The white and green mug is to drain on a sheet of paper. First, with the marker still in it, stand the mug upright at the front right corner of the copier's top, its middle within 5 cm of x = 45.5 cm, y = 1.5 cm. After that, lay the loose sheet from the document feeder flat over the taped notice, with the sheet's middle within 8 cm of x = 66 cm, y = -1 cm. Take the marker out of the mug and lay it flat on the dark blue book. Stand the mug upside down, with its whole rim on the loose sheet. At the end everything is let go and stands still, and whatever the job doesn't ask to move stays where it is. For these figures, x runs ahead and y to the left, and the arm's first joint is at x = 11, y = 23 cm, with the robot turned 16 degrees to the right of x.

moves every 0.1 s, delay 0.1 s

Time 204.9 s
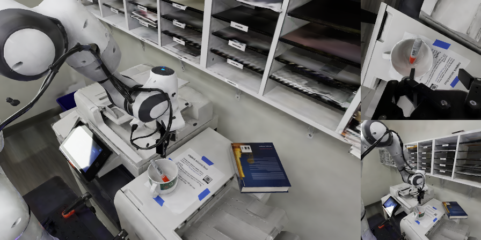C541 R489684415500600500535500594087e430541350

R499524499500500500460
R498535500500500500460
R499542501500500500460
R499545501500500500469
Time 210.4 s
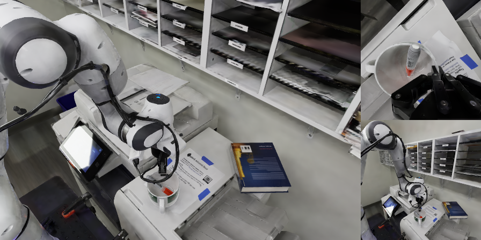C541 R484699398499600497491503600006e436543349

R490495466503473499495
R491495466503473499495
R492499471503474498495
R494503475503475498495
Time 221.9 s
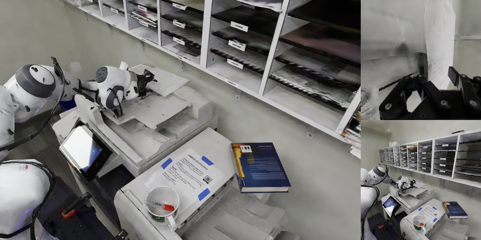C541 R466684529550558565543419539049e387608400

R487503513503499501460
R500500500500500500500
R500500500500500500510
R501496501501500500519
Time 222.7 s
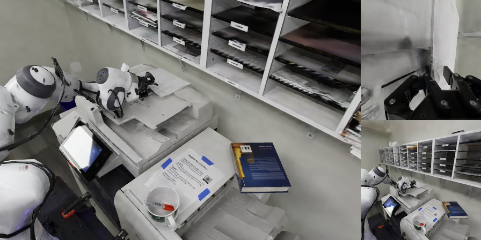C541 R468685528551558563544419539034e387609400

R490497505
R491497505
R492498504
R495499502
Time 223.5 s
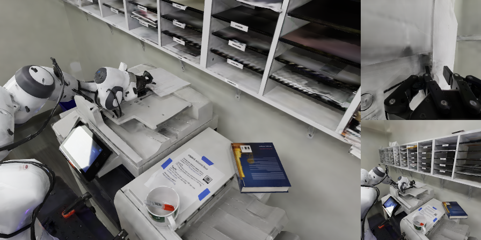C541 R465685529550558565543419539034e386609399

hold
R502500499499500500466
R502500499499500500466
R502500499499500500469
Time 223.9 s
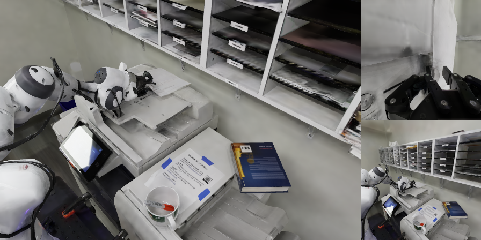C541 R465685529550558565543419539026e386608399

R501501499499500500479
R501496498500500499489
R502496499500500499491
R502496499500500499491
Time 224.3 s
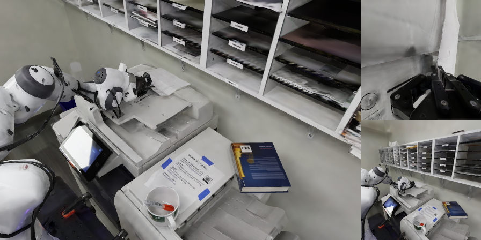C541 R464686529549558564544419540009e386608399

R502496499500500499491
R502496499
R502496499
R502497499
R502497499
R501493498
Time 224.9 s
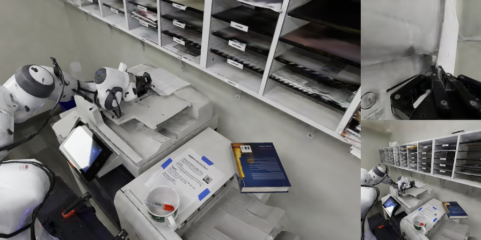C541 R465685529549558564543419540009e386608399

R501488498
R500482497
R498478496498499500491
R495478494497498500491
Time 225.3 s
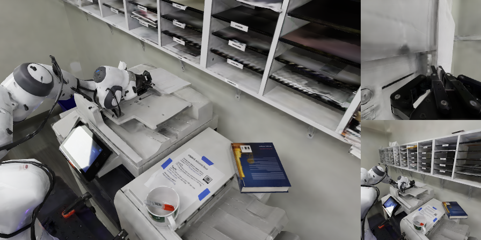C541 R465681528550557565542418539010e386605399

R492482492495496501491
R488486490494495501491
R488488490493495501491
R488482488492494501491
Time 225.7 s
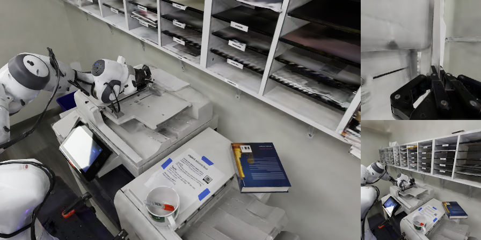C541 R464674527549558565540419543010e386597398

R487477486490492501491
R489484487491494501491
R490493490493496502491
R492502492495498503491
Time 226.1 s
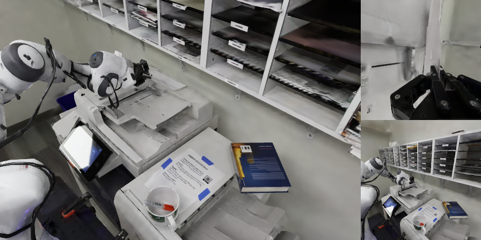C541 R463666525546561565536421549010e386588396

R494509494496499502491
R496510496496499502491
R498509497497500501491
R499505499
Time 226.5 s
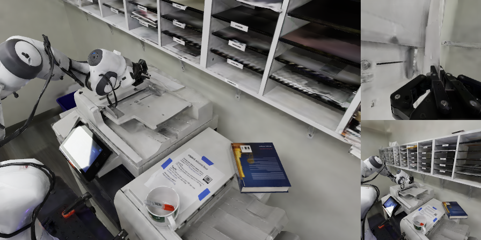C541 R461667524544563564536422552010e386585395

R500502500
hold
hold
R501498501
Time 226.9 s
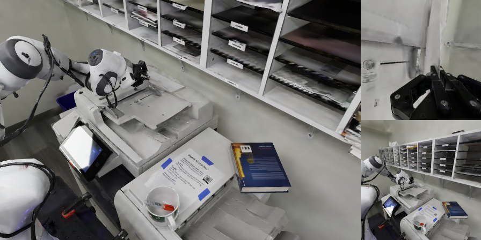C541 R461668523544564563536424553010e386585395

R501498501
hold
hold
hold
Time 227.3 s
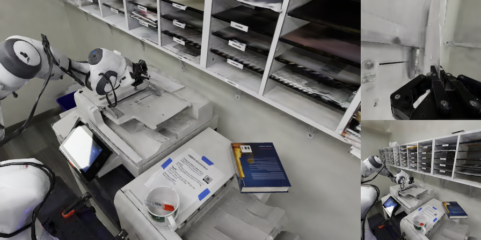C541 R461667523544564563537423553010e385585395

R501502500
R501502500
hold
hold
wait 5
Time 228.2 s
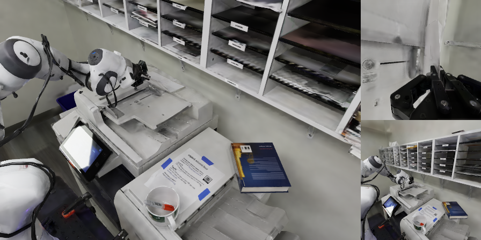C541 R461668523544565562537424553010e386584395

R500499502
R500499502
R496483485496494503491
R492467469491489506491
R489453453487483508491
R485444441484479511491
R484448438485476511491
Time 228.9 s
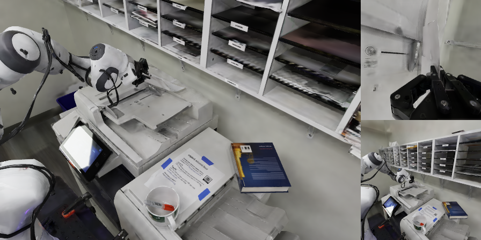C541 R463662518540569561533428560009e389575391

R483457438487474510491
R484470447490477508491
R490478449492477505492
R496482450493475503492
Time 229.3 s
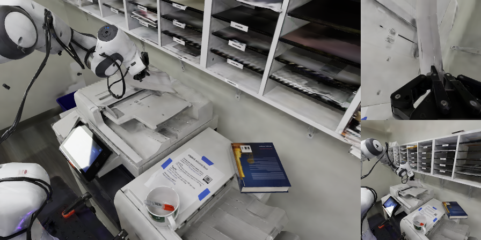C541 R464650503523579557526438574008e400554378

R497487459495479502492
R501484458496478502492
R503482458496476502492
R500483465497479502492
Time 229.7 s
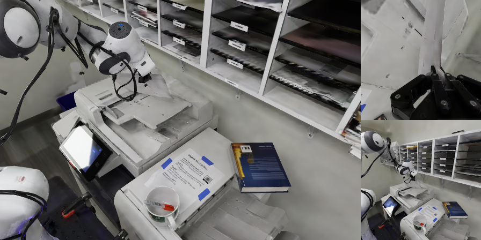C541 R467649492512583554511445583008e408546369

R503480462498479502492
R504480460498477502492
R501482466499480502492
R504481464499479502492
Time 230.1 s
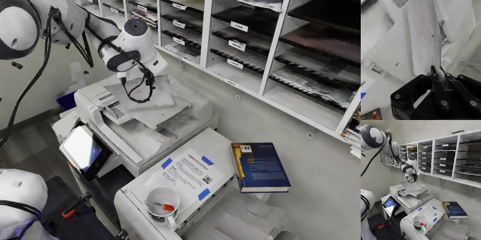C541 R472646481501586551496449586008e413542361

R505481462498477501492
R503483467499480501492
R509485464500479501492
R512487462501478501492
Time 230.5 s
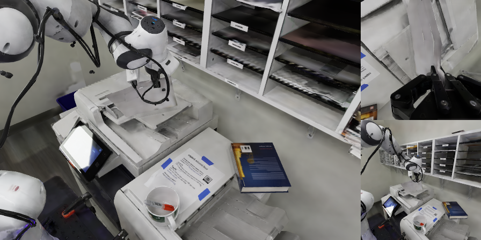C541 R475644472490588547482452586008e416539356

R512489466502480501492
R516492466504480502492
R519494467506479502492
R518494473507480503492
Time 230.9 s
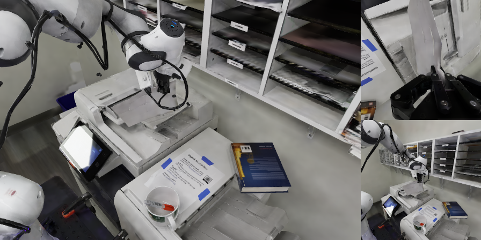C541 R481644460480588543468453582008e419538352

R522497476510481504492
R525501479512481505492
R525504484512482504492
R529509484512482505492
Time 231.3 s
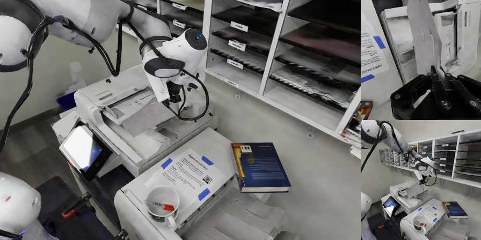C541 R488646448467584543456446572008e425540352

R531511485513482505492
R529510489513484504492
R529518493514486505492
R527524497514488505492
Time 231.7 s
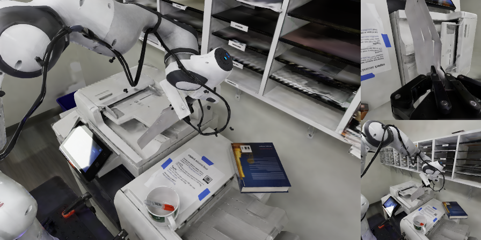C541 R494651441457579543450439562008e432544355

R521520503512490504492
R517525509512493504492
R514529515512495505492
R512533517513496505492
